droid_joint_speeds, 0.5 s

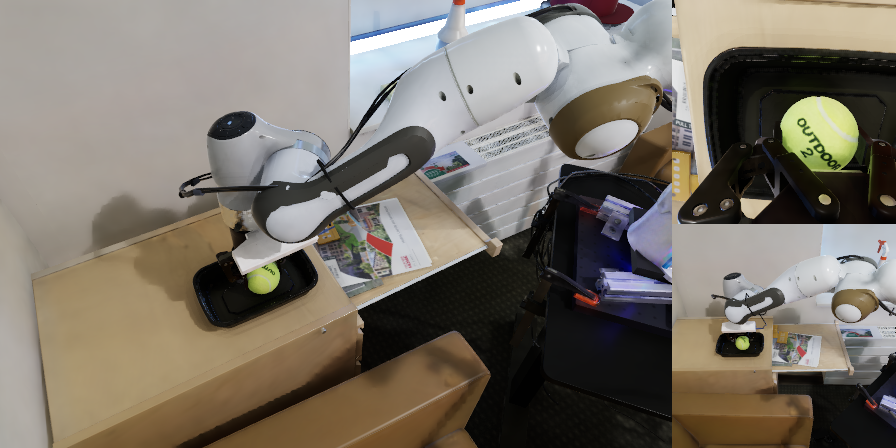R joints 31 69 -13 -55 16 122 55, 708 317 35, -1 1 -100, 62 78 0, 65. Camera 376 780 762, 25 -64 -72, -93 -36 0

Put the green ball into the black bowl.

[-0.02, -0.02, 0.05, -0.02, -0.07, 0.03, 0.03, 0.72]
